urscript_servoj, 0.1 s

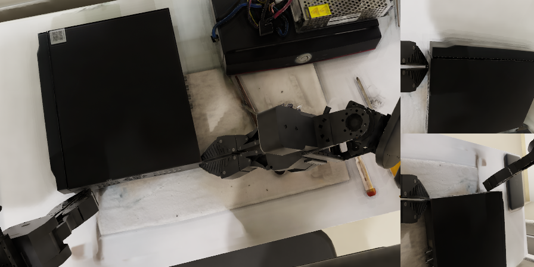R joints 4 -51 31 -138 -13 43 40, 272 -21 39, 8 73 -68, 99 -12 -2, 3. L joints -4 93 -61 -148 101 -8 35, 256 173 37, 41 -36 -84, 0 -92 40, 4. Camera 149 23 783, 22 -5 -97, -22 -98 0
servoj([0.0687, -0.8825, 0.5441, -2.4067, -0.2330, 0.7448, 0.7054]) # right
rq_move(249) # right
servoj([-0.0730, 1.6264, -1.0572, -2.5884, 1.7596, -0.1321, 0.6044]) # left
rq_move(245) # left

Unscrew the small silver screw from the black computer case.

rq_move(255) # right
servoj([-0.0462, 1.6883, -1.0989, -2.5256, 1.8067, -0.1984, 0.3241]) # left
rq_move(255) # left
